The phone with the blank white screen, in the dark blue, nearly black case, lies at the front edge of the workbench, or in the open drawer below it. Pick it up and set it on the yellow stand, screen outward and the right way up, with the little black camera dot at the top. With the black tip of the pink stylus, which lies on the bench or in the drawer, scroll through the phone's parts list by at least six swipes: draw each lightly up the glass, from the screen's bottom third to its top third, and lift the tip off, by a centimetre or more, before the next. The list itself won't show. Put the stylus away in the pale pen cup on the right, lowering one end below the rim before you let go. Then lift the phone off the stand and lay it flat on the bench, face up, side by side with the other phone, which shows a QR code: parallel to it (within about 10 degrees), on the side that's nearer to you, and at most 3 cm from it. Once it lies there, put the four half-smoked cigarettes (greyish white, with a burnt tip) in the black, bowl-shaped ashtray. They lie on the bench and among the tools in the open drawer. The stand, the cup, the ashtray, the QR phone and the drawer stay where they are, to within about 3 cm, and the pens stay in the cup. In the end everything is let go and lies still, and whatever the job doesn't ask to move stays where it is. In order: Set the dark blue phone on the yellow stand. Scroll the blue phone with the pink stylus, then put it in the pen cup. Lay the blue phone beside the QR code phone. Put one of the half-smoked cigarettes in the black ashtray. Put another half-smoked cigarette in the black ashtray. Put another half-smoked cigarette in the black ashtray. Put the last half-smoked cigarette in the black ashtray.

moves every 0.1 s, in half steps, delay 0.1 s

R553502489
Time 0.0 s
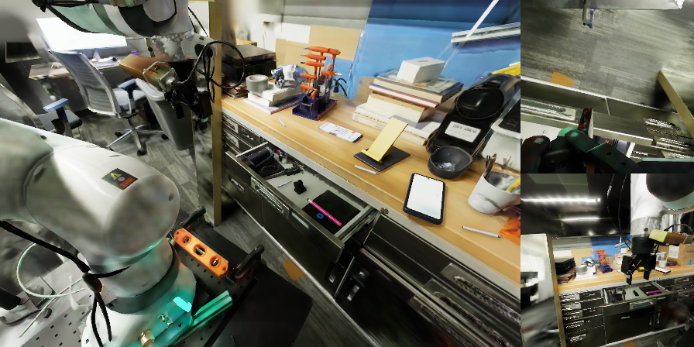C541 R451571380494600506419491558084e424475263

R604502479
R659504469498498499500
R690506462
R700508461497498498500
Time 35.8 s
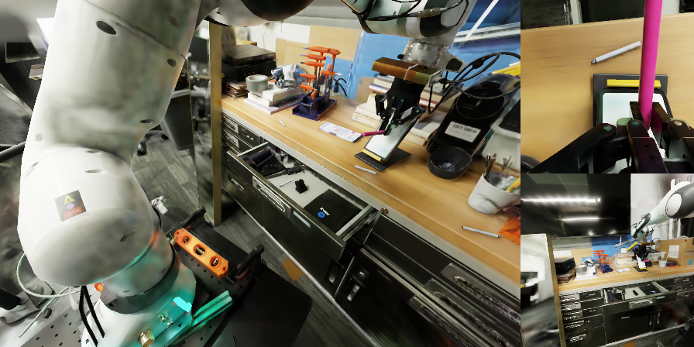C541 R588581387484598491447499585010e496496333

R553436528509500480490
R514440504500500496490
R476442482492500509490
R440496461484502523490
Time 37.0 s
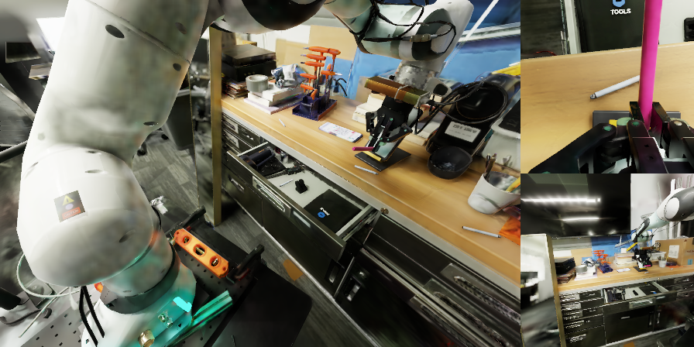C541 R581594382473595485448498585010e497498334

R508492509503500488490
R508494507502500489490
R508496507502500489490
R508496507502500489490
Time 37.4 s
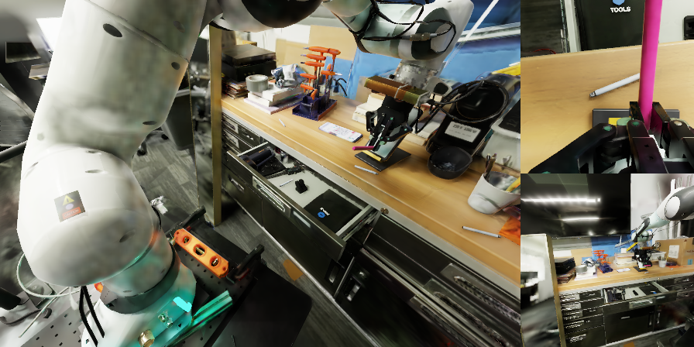C541 R581593382474596486448498585010e497497333

R508496507502500489490
R508496507502500489490
R508496507502500489490
R516482512503500488490
R527470518505500484490
R536454525506500481490
R545444530507500479490
R548438532507500479490
R549438531507500479490
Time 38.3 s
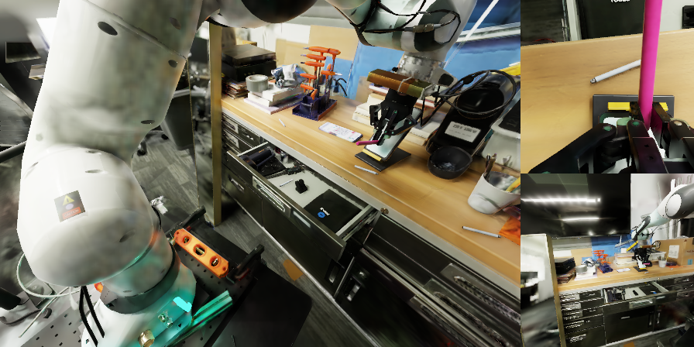C541 R585588384479597489447498585010e496496333

R549438531507500479490
R550436529507500479490
R550436529507500479490
R553436528509500480490
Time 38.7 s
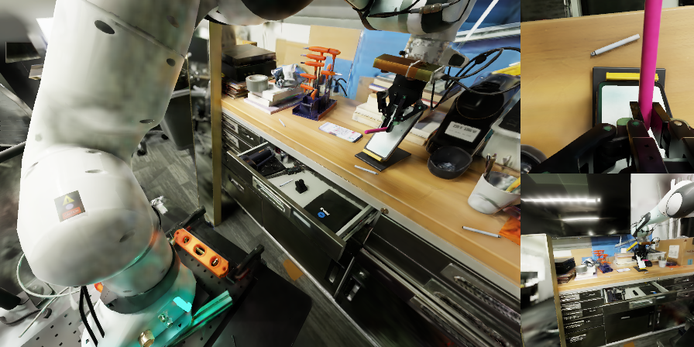C541 R591578389487599493447499585010e496496332

R514440504500502496490
R477442480491502511490
R441496459483502525490
R420546450479502529490
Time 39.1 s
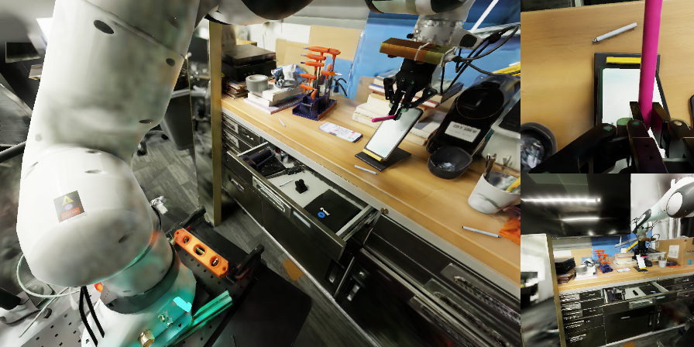C541 R591571388486599493447498585010e496496332

R423602453481502526490
R428638456484502521490
R452622470490502510490
R476590486497502498490
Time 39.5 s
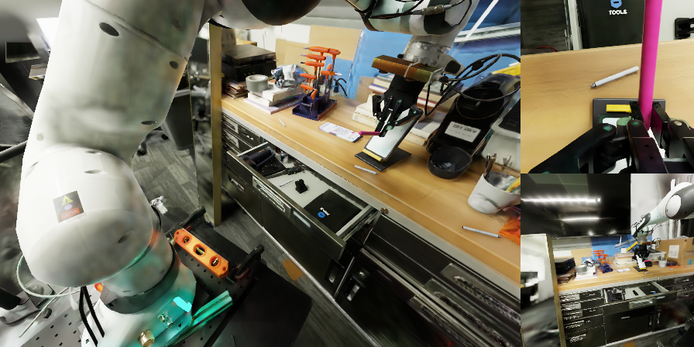C541 R582588382473595486447498585010e497497333

R495540497501502491490
R504504505503500488490
R515476513504500486490
R526464519505500482490
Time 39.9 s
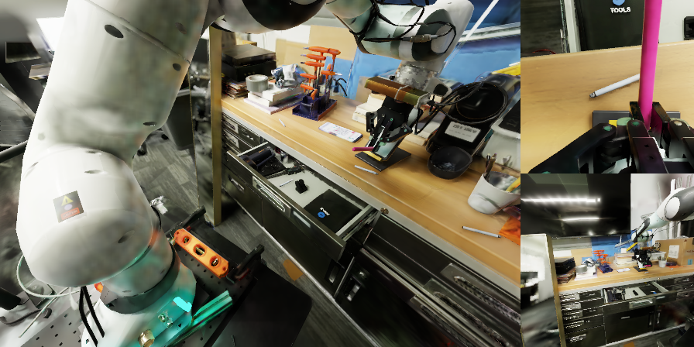C541 R582593382474596486448498585010e497498333

R534452524506500481490
R541446528506500481490
R546440529506500481490
R546438529506500481490
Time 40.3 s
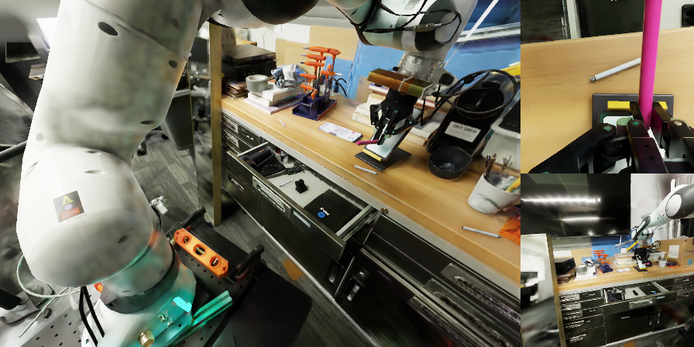C541 R585587385479597489447498585010e496496333

R549438528507500479490
R549436528507500479490
R551436527507502479490
R551436527507502479490
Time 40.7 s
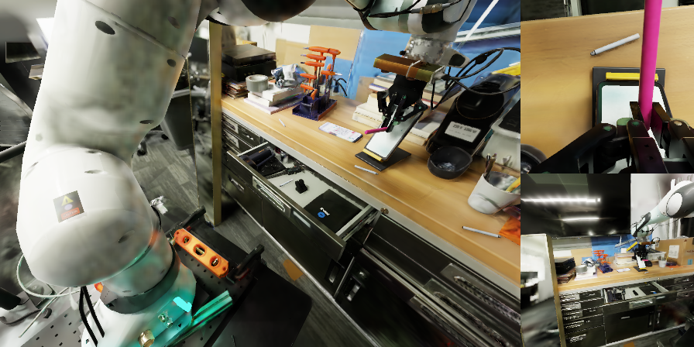C541 R590579388485599493447498585010e496496332

R512438503499502495490
R475442479490502510490
R439496458482502524490
R420546447479502529490
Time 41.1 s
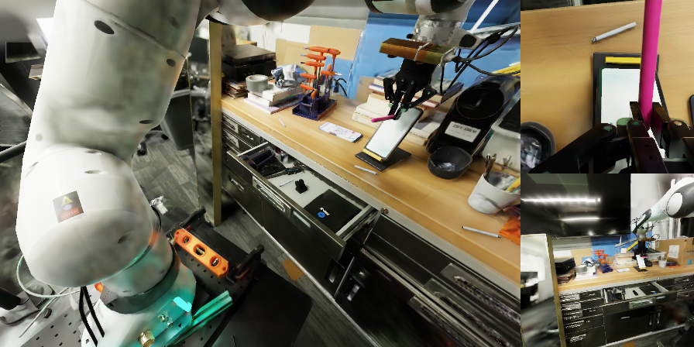C541 R591572389486599493446498584010e496496332

R425602450481504526490
R430638453484504521490
R452620470490502510490
R474590485497502498490
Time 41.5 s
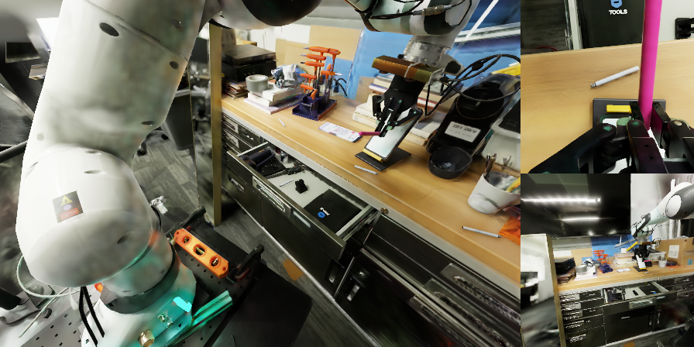C541 R582588382473595486447498585010e497497333

R494540499501502491490
R504502505503502488490
R516476512504500486490
R527464518505500482490
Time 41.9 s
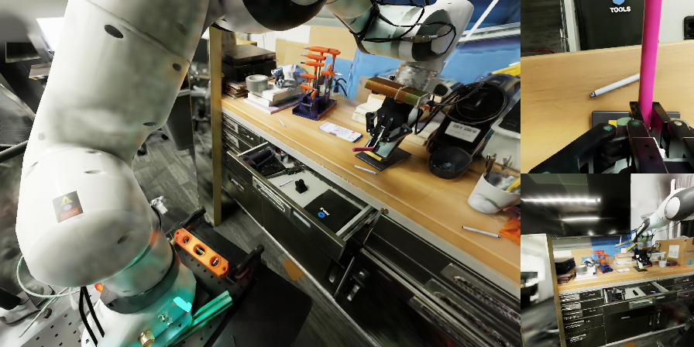C541 R582594382474595486447498585010e497498333

R533452523506500481490
R540446527506500481490
R543440529506500481490
R546438529506500481490
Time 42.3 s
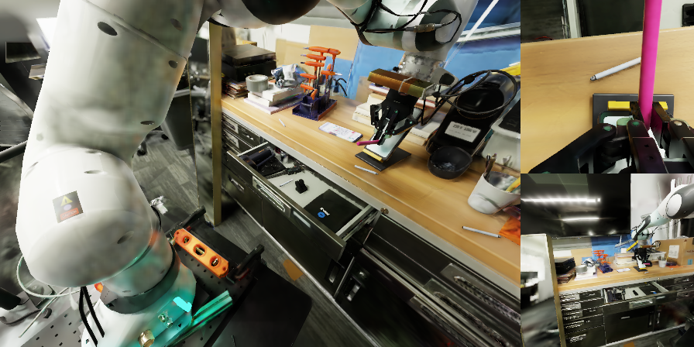C541 R585588384479597489447498585010e496497332

R546438529506500481490
R547436527506500481490
R549436528507502479490
R550436526507502479490
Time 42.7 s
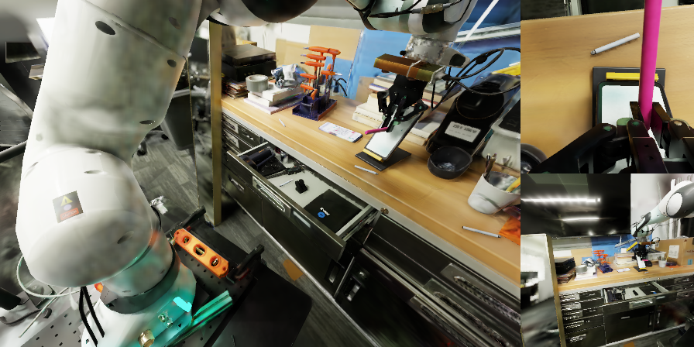C541 R591578389486599493446498584010e496496332

R512438503499502495490
R474442481490502510490
R437494457482502524490
R420546447479504529490
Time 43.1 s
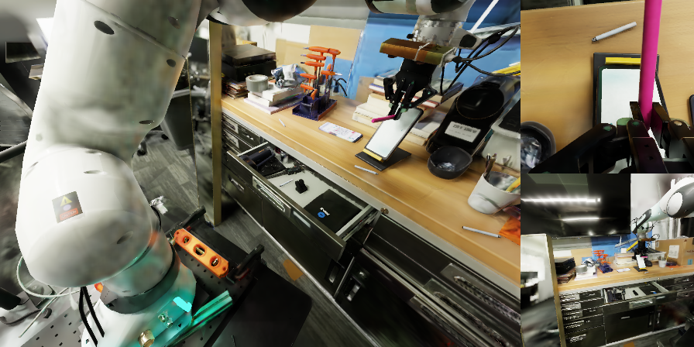C541 R590571388485599493446498584010e496496332

R423602449481504526490
R428638452482504520490
R452620468488504509490
R474590485494502499490
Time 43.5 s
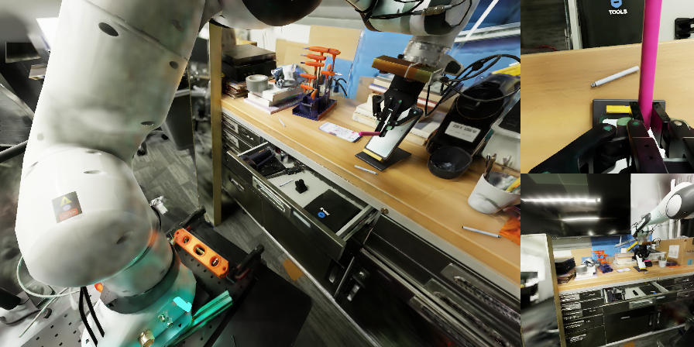C541 R582585383474596486447498585010e497497333

R494540499501502491490
R506504506503502488490
R515476511504502486490
R524464518505502484490
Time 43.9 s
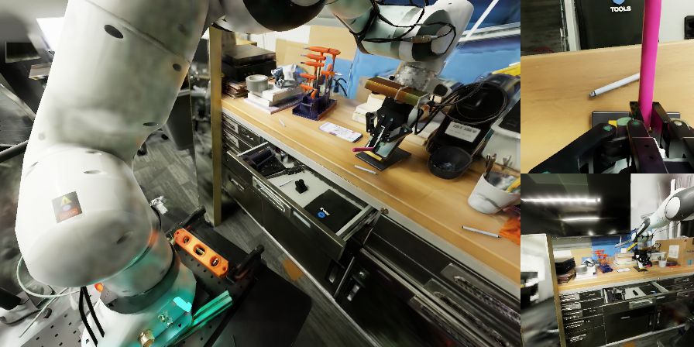C541 R582593382474596486447498585010e497498333

R533452523506502481490
R538444526506500481490
R541440528506500481490
R544438528506502481490
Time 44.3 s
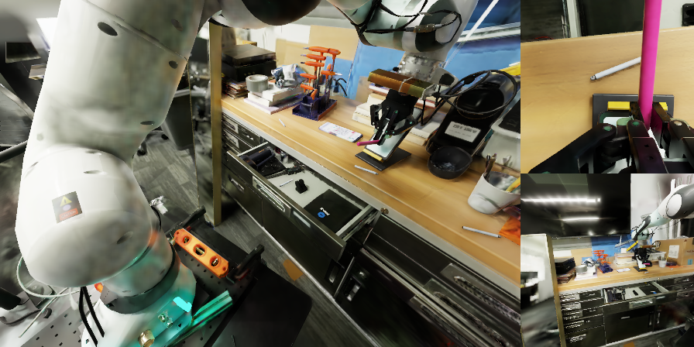C541 R586587385480597490447498585010e497497332

R544438528506502481490
R546436529506502481490
R547436527506502481490
R548434525506502481490
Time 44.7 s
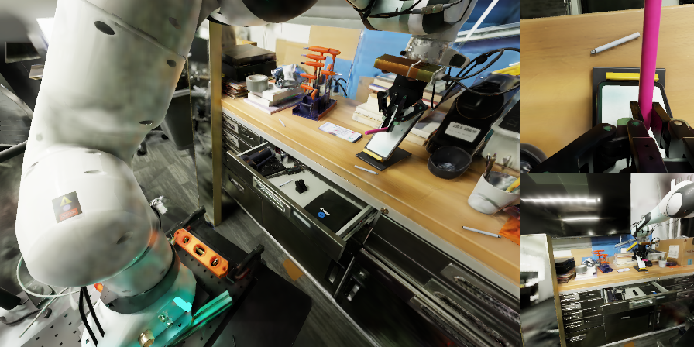C541 R590580388486599493446498584010e496496332

R518432505500502493490
R485428487493502505490
R474448481491502508490
R479466484492502507490
